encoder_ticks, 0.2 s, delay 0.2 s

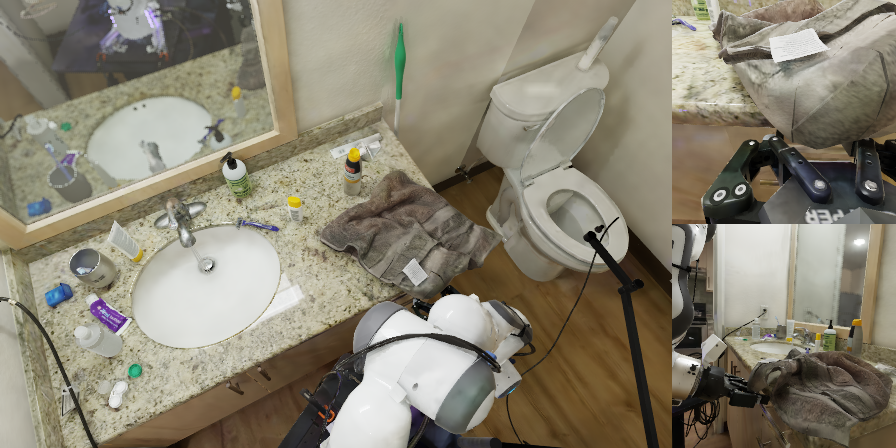R joints -74 35 -28 -132 105 103 19, 542 94 -15, 42 83 -38, 90 -44 3, 64. Camera 79 71 1151, 37 26 -89, 58 -81 0
1206,2442,1731,545,3237,3216,2263,64

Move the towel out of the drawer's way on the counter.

1221,2359,1716,496,3215,3244,2300,65
